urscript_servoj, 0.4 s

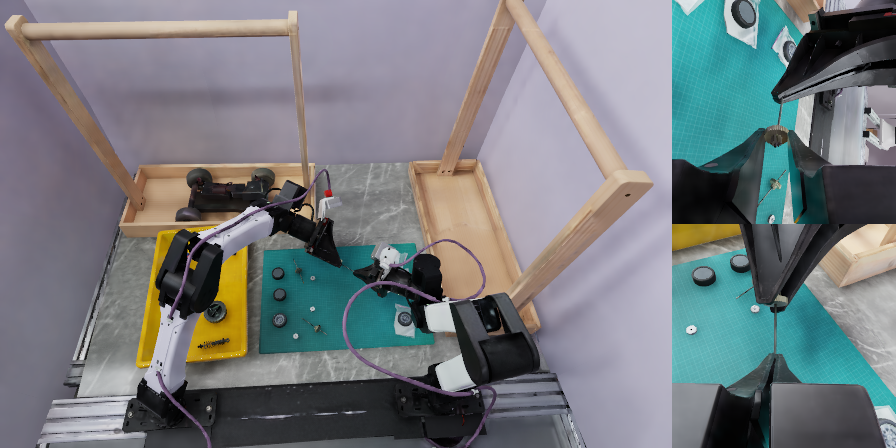R joints 8 84 15 53 -50 -19, 290 -135 96, 49 86 -16, 87 -48 11, 1. L joints -34 131 101 -29 65 -5, 322 -82 114, -30 -88 -37, -56 -15 81, 19. Camera -156 -49 972, 57 -3 -82, -5 -100 1
servoj([0.1473, 1.4691, 0.2625, 0.9337, -0.8715, -0.3230]) # right
rq_move(252) # right
servoj([-0.5876, 2.2801, 1.7611, -0.5132, 1.1311, -0.0932]) # left
rq_move(198) # left

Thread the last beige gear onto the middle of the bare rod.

servoj([0.1501, 1.4742, 0.2574, 0.9546, -0.8864, -0.3204]) # right
rq_move(255) # right
servoj([-0.6331, 2.3000, 1.7430, -0.4336, 1.1377, -0.1449]) # left
rq_move(217) # left
